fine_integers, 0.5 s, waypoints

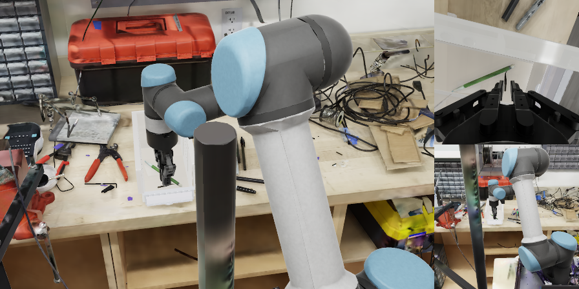R 538 344 39, 0 0 -100, -98 -20 0, 15. Camera -527 391 899, 80 -14 -58, -17 -99 0
53770,34419,3923,24288,-19920,-45,1466

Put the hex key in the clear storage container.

53936,35405,15923,24285,-19911,-61,1453
